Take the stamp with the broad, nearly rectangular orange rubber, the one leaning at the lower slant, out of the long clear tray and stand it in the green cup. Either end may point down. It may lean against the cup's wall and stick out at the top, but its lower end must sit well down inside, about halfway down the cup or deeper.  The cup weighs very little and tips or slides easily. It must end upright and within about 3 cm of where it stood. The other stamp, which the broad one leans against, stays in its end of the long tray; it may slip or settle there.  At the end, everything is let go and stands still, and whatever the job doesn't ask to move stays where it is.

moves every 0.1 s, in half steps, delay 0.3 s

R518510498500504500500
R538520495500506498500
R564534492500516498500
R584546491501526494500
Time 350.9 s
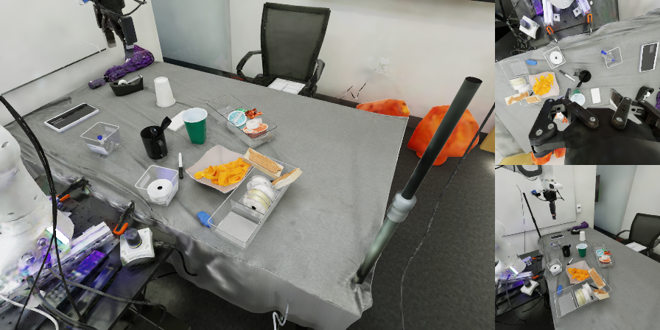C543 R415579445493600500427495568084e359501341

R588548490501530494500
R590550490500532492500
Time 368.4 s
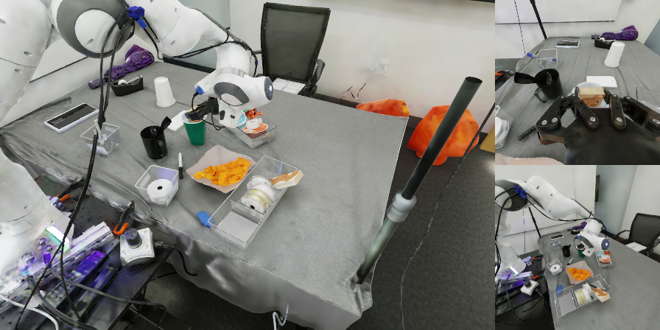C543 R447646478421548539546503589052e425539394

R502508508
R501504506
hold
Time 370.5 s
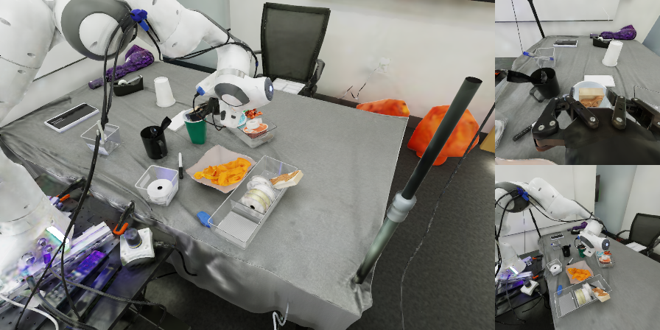C543 R448647480422548540547502588070e426540396

R497498497
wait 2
R505480497
R511462493
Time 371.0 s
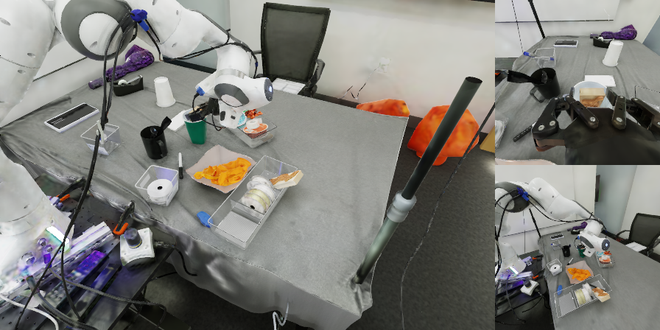C543 R448647480422548540547503588070e426540396

R516436490
R519414485
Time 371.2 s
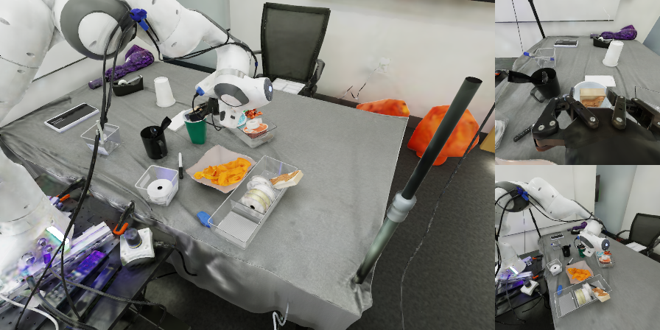C543 R448647480422548540547502588070e426540395

R519408483
R518410481
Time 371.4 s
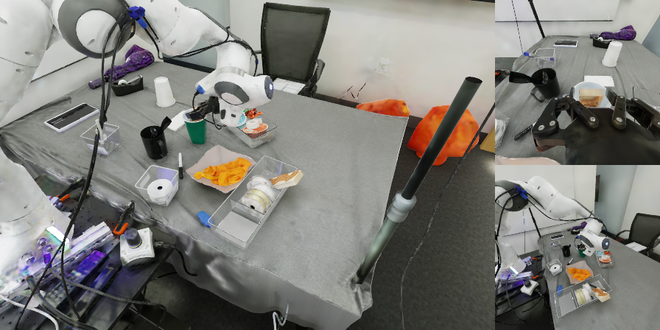C543 R449645480423549540547501588070e425539395

R514426482495500505500
R511440483495500505500
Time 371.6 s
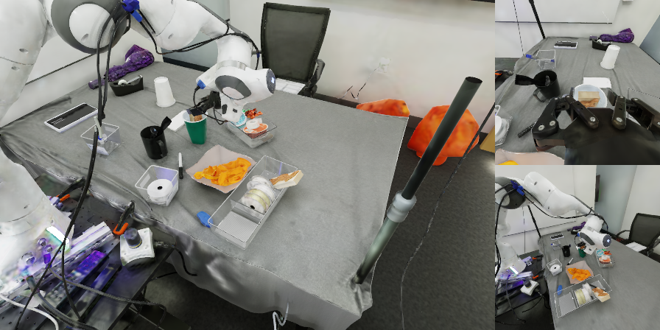C543 R451639480423549541546500589070e424536394

R507460486495500505500
R506472488493500504500
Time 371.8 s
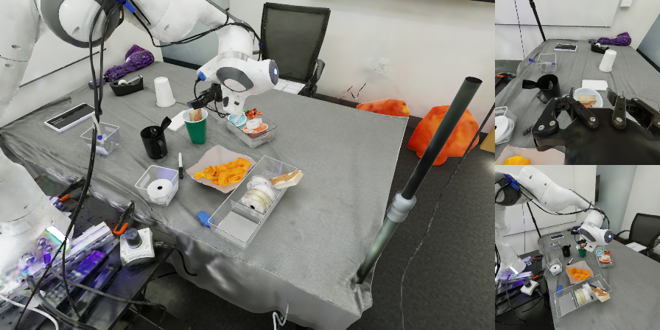C543 R452632479423549541547499588070e423533392

R504484489493500506500
R502490489493498506500
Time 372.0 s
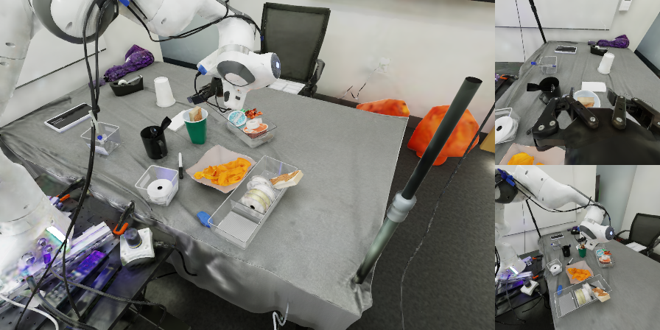C543 R453627478423549542547499588070e422531391

R500496490493498506500
R502498491493498506500
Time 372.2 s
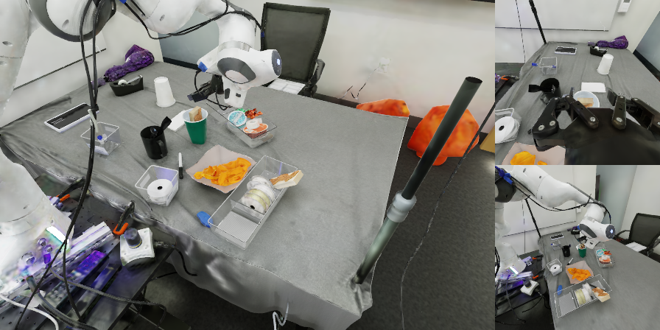C543 R454625478424549542547498588070e421531391

R502498491493500504500
R502498491493500504500
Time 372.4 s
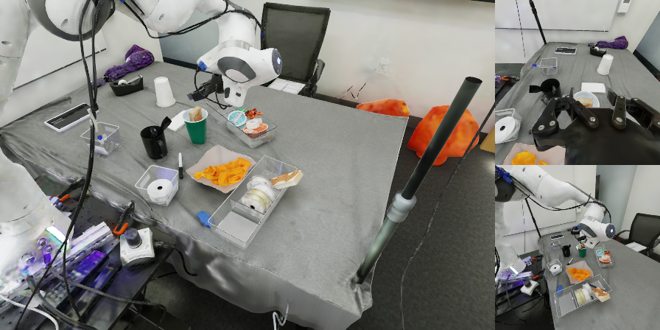C543 R453625478423549542547499588070e421530390

R503498493495498503500
R503498495
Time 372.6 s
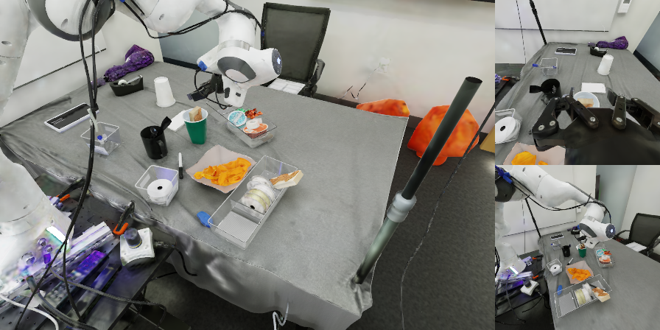C543 R453625478423549542547499588070e421530390

R504498501
R505498505
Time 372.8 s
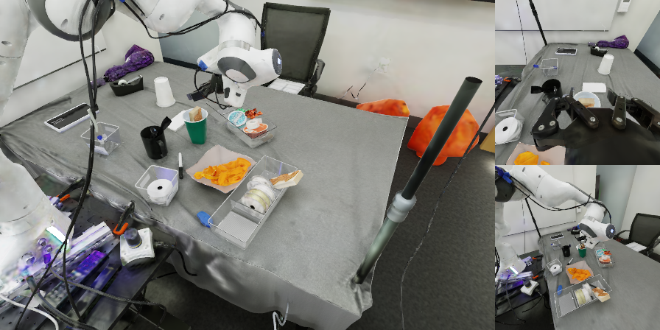C543 R453625477423549541547501588070e421530390

R503500505
R501504506
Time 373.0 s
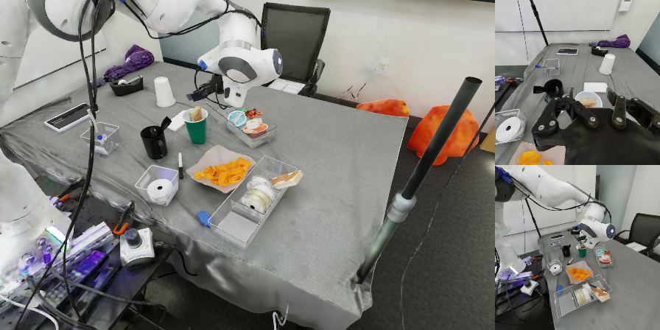C543 R453625476422549540547502588070e421530390

R501506504
R500506502
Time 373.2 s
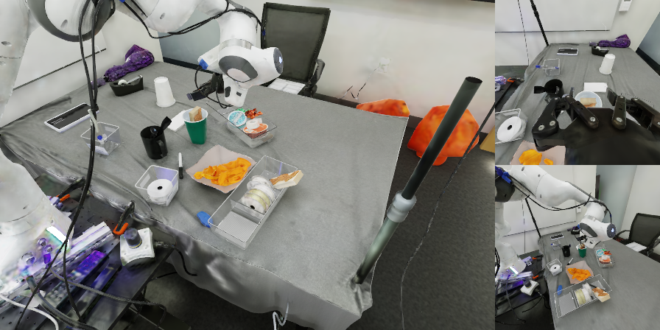C543 R454624476422549540547502588070e421530390

R502506502
hold
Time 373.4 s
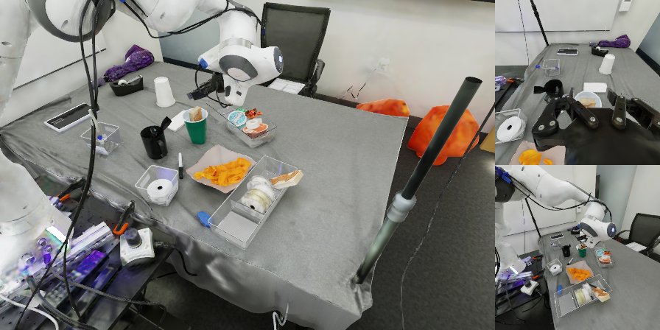C543 R454624477422549540547502588070e422531390

hold
hold
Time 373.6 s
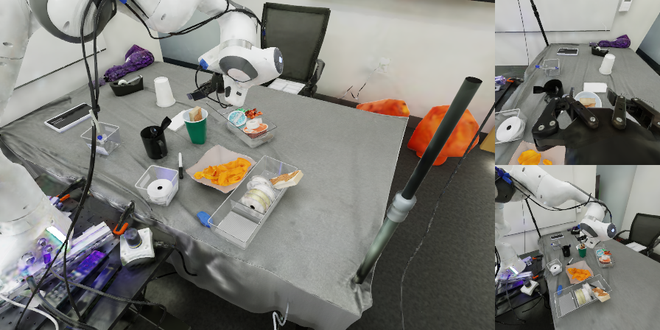C543 R454624477422549540547502588070e422531390

hold
hold
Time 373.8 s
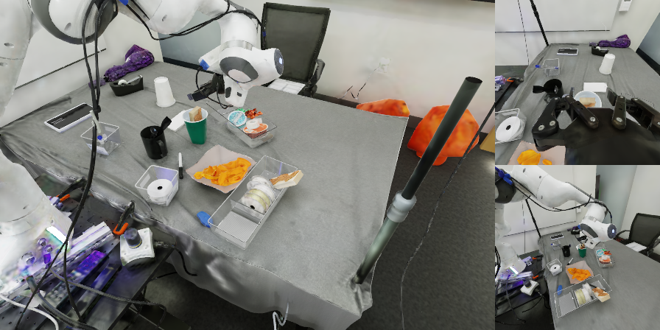C543 R454625477422549540547503588070e422531390

hold
hold
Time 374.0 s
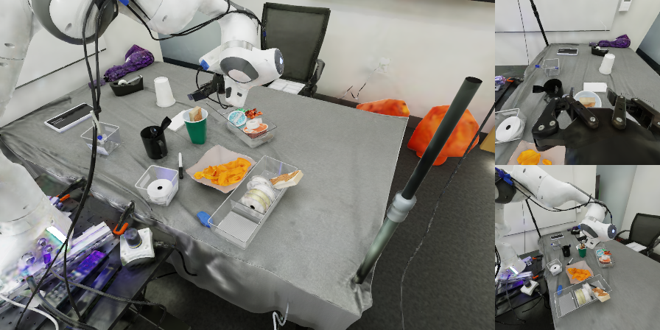C543 R454625477422549540547502588070e422532390

hold
hold
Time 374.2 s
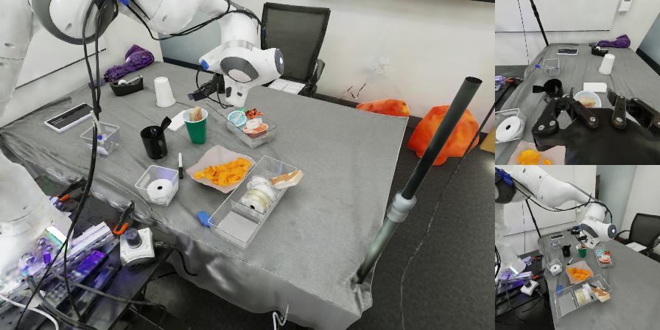C543 R454625477422549540547502588070e422532390

hold
hold
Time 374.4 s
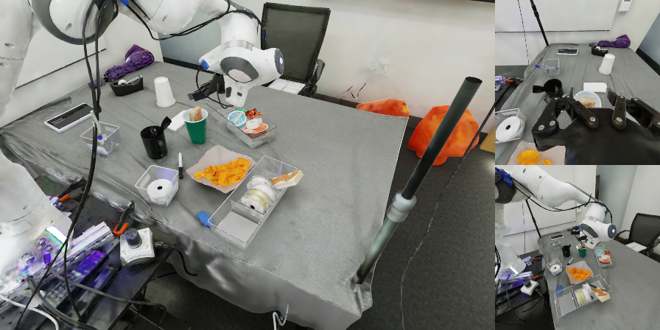C543 R454625477422549540547502588070e422532390

hold
hold
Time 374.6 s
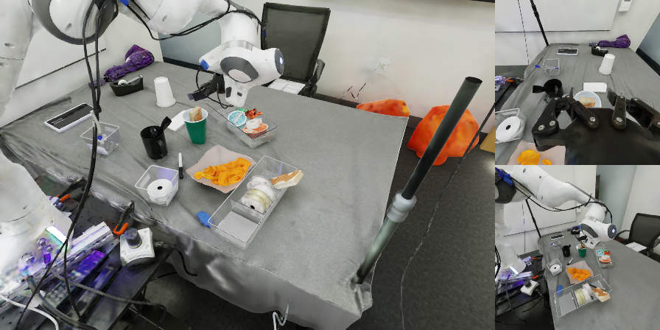C543 R454625477422549540547502588070e422532390

hold
hold
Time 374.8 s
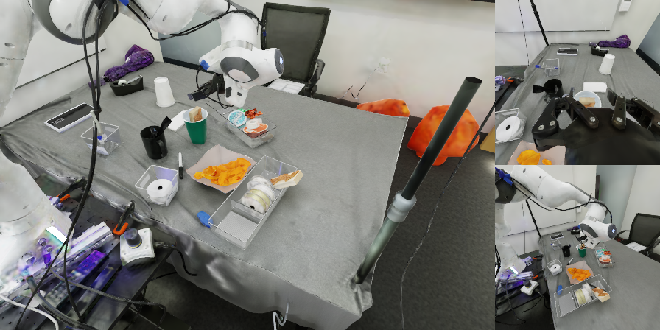C543 R454625477422549540547502588070e422532390

hold
hold
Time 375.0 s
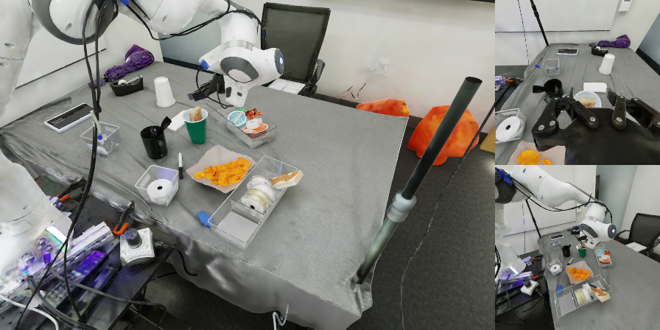C543 R454625477422549540547502588070e422532390

done
